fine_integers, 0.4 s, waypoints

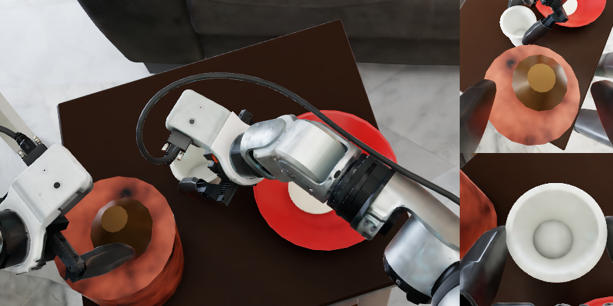R 380 16 810, 44 50 -74, 72 -69 -4, 68. L 291 126 935, 25 -58 -78, -91 -42 2, 77. Camera 4 1 1607, 43 -2 -90, -27 -96 -10
38009,1577,80983,-24639,-10273,-9194,6757,29140,12567,93541,22361,-14281,7795,7678

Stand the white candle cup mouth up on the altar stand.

38700,1154,80972,-24773,-10349,-9491,2711,29139,12567,93541,22352,-14281,7793,7800
